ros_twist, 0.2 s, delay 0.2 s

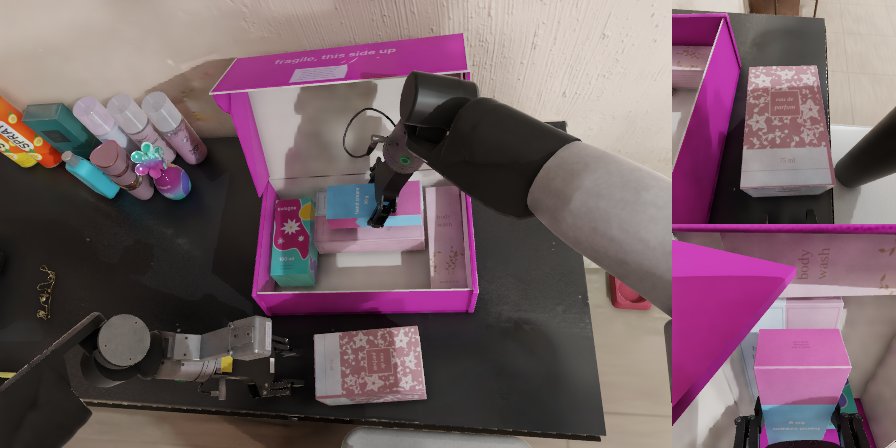R 522 85 119, -2 42 -91, -100 -4 0, 58. L 266 199 85, 7 -61 -79, -99 -12 0, 37. Camera 158 -18 838, 40 20 -89, 7 -98 -19

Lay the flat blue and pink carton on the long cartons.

right_twist: {linear: {x: -0.011, y: -0.014, z: -0.039}, angular: {x: -0.08, y: -0.02, z: -0.03}}
right_gripper: {position: 0.052}
left_twist: {linear: {x: 0.000, y: 0.000, z: 0.000}, angular: {x: 0.00, y: 0.00, z: 0.00}}
left_gripper: {position: 0.035}
